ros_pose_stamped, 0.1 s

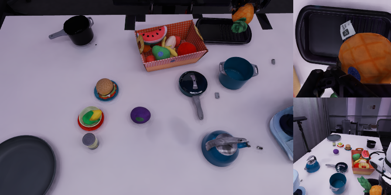R 381 269 128, -3 -10 -99, -2 99 -10, 75. Camera 1074 -137 721, -45 0 -89, 1 100 0
pose: {position: {x: 0.3815, y: 0.2691, z: 0.1278}, orientation: {x: 0.011, y: -0.999, z: 0.050, w: 0.016}}
gripper: {position: 0.0752}

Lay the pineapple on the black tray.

pose: {position: {x: 0.3757, y: 0.2949, z: 0.1110}, orientation: {x: 0.008, y: -0.998, z: 0.051, w: 0.018}}
gripper: {position: 0.0350}
